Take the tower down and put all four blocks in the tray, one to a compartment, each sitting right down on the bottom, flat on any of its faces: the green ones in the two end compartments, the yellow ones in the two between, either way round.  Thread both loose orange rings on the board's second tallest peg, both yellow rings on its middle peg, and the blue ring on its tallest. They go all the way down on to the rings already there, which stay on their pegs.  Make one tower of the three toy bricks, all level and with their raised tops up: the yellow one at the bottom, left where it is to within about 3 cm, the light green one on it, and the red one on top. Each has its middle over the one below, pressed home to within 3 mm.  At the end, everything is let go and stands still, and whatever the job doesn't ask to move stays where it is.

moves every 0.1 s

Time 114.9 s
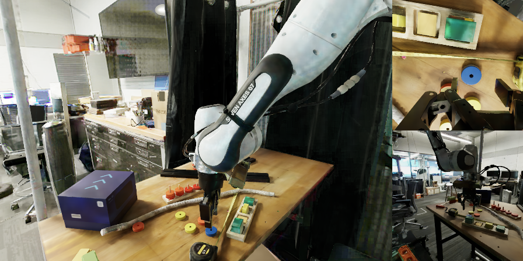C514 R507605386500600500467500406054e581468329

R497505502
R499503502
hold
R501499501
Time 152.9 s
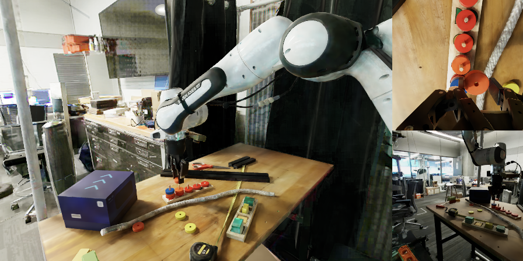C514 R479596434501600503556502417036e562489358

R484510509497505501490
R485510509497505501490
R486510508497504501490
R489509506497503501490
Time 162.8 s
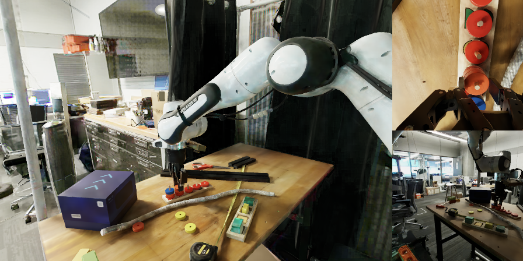C514 R478607440499600500551500414036e559497364

hold
hold
hold
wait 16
R501500500500500500514
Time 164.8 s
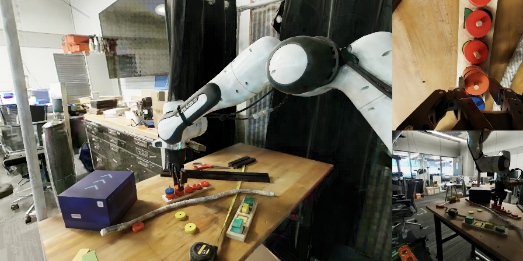C514 R478607439499600500551500414036e559497364

R501500500500500500514
R501500500500500500514
R501500501500500500509
hold
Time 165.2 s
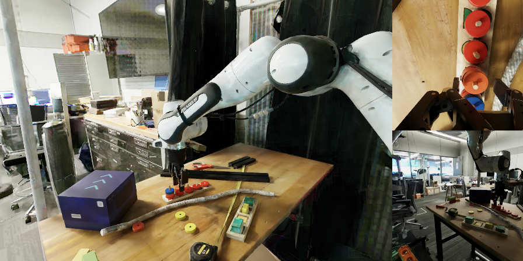C514 R478607439500600500551500414050e559497364

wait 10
R500497499
R500494499
R501488498
R502484497
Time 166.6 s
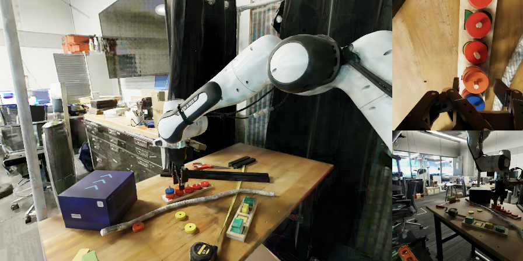C514 R478605440499600501551501414050e560496364

R496475489499508499500
R491467480499516499500
R485466468498522499500
R480467460497524499500
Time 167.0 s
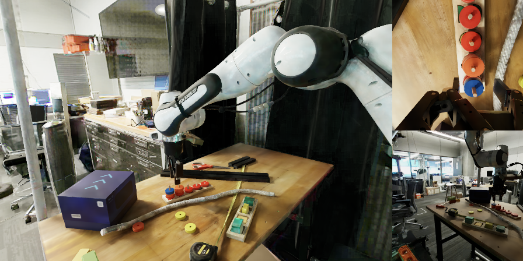C514 R474597437498600503538503408050e560493360

R484475462497520499500
R488484467497522498500
R493492472497525498500
R494496474496528498500
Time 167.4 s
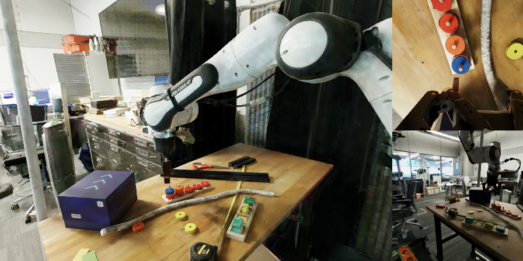C514 R468591429498600503520503402050e559490356

R493498474496529499500
R491498472496529499500
R489497471497529499500
R488498469497529499500
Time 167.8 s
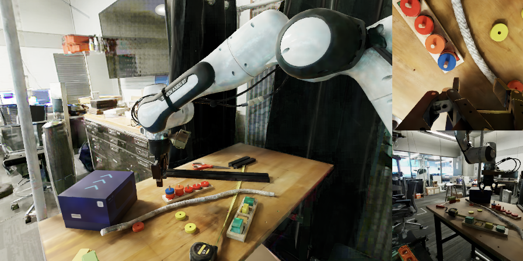C514 R465591423499600502492502400050e557489353

R487498468498529499500
R486499468498529499500
R486500469498529500500
R486501470498529500500
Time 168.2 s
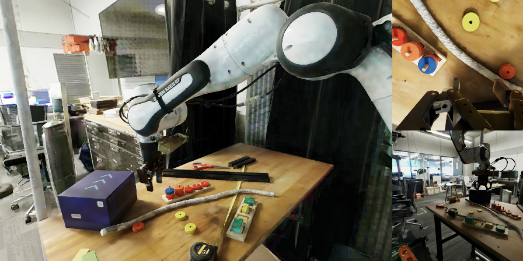C514 R459590413500600502461502408050e555488349

R486502471498530500500
R486503472498530500500
R486504473498529501500
R485505473499524501500
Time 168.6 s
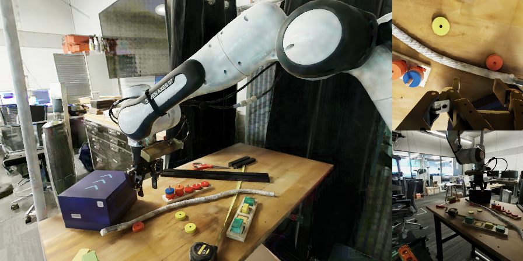C514 R455591407500600501439501421050e553488346

R486506474499518500500
R487507476499514500500
R489506479498510500500
R491507484498508500500
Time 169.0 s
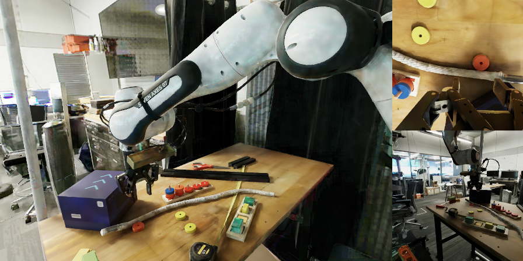C514 R450592400500600502427501432050e551488343

R492507487498507500500
R493507489498506500500
R492507489499505500500
R492508489499505500500
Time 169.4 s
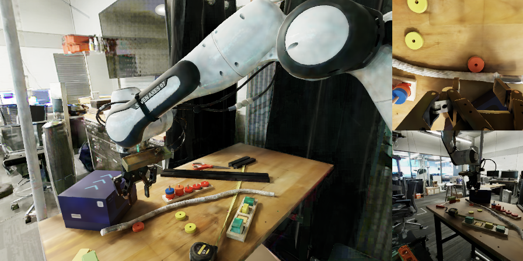C514 R449592397500600502423501436050e550488342

R491508489499505500500
R493508491498504500500
R494507494
R495507497
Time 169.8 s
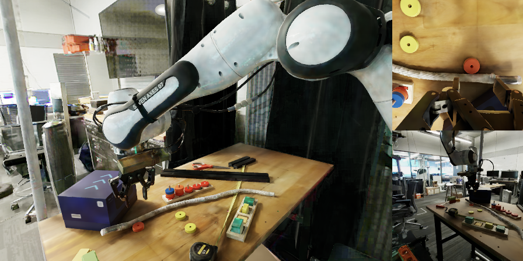C514 R448592395500600502422501438050e550488341

R496507497
R496507497
R496507497
R496506498
